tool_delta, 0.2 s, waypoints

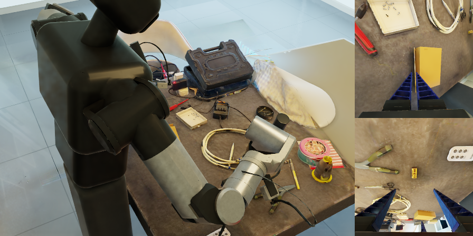R 200 945 806, -11 98 18, -86 0 -52, 103. L -94 968 1165, 41 86 -29, 23 -40 -89, 12. Camera 1019, 0 63 77, 100 0 0

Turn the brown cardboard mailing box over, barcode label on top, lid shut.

R500500500500500500501 L497500508499500499499
